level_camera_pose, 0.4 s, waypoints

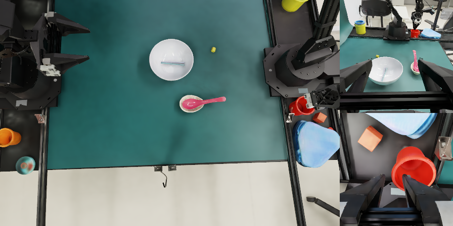R 485 696 163, 0 100 -1, -99 0 -11, 25. L -211 491 268, 100 7 6, 6 -6 -100, 68. Camera 764, 0 98 19, 100 0 0
R621674291500600499401500489025 L447623317600507506506494400068

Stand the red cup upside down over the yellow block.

R621678290500600499401500489026
